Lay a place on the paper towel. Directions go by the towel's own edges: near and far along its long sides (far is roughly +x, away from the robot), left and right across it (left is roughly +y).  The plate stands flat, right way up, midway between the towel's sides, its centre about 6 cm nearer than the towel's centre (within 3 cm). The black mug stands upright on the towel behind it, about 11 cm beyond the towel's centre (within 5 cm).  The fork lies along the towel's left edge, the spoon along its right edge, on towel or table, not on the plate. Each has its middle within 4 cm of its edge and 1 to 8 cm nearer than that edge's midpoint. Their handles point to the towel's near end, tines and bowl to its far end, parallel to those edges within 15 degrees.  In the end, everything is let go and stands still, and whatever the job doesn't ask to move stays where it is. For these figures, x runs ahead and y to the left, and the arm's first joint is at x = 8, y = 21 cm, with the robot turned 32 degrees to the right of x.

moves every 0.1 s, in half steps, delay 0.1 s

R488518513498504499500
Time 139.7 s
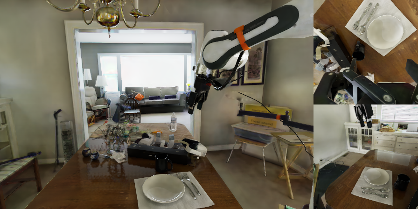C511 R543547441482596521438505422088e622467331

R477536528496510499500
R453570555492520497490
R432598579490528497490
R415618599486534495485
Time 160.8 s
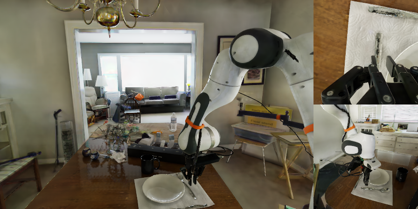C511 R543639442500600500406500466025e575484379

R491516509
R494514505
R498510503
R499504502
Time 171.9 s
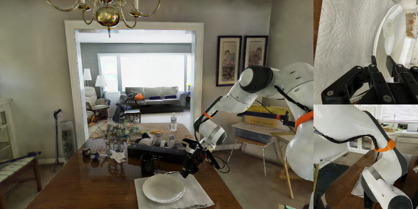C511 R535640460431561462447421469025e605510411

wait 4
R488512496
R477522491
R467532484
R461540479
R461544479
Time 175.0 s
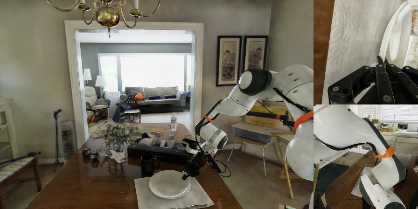C511 R538645461429561464447421471004e606512413

R584474497495492504496
R553486492495492504496
R529496491495492504496
R511502488495492504496
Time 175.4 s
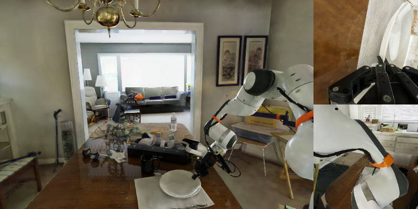C511 R551646462429561465446421471004e611512413

R503506490495492504496
R503502490495492504496
R504500491495492504496
R504498491494494501496
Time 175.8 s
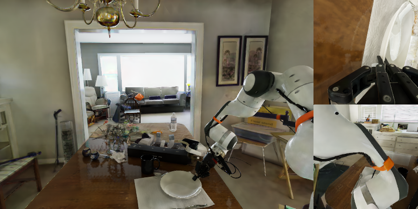C511 R551647462429560464447420471004e611514413

R505496489494494501496
R505494489494494501496
R505494489494494501496
R507494490494494501496
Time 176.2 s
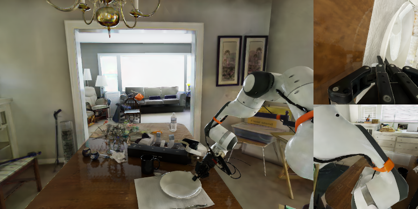C511 R551648462429560464448420471004e611514414

R506494492496496499496
R505494496
R504494498
R502494501
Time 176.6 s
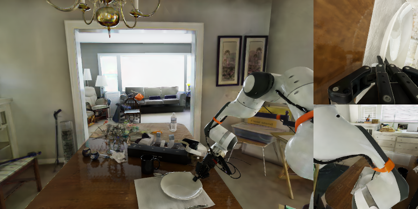C511 R551647461430559461449419470004e612515414

R502494501
R500494503
R500494503
R500494503
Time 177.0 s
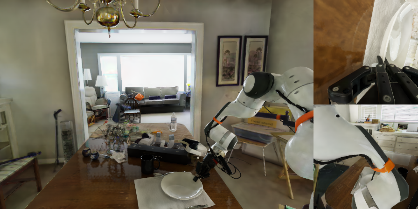C511 R552647461430559461448419471004e612515414

R499494502
R499496502
R497496500
R497496500
R497496500
R497496500502500501514
R498496499502500501513
R498496499502500501522
R498500499502500501513
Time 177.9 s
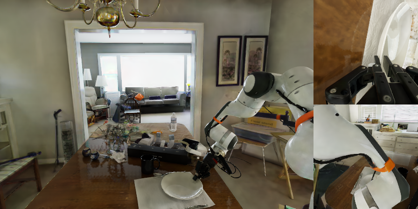C511 R551646461429559461449419471017e612514414

R515496506500500500509
R532490514
R540474524504500495500
R545460533507500488500
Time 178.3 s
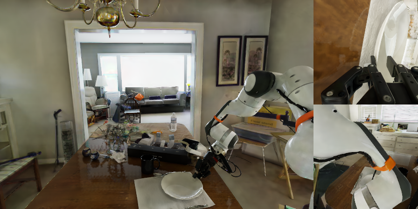C511 R553644462429559461449419471026e612513413

R523426536516498467500
R499396536525498452500
R467384535533498435500
R444380529540498425500
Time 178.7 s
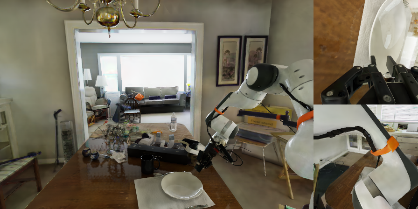C511 R555634470436568466440427467026e610505408

R410404526539504432500
R387430526537514445500
R372472530532520459500
R368504535529522467500
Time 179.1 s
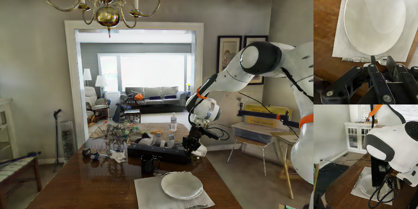C511 R538616475459589481421455458026e594490395

R364522544527522470506
R357526554526522472506
R344524565527520473506
R337526572529520474500
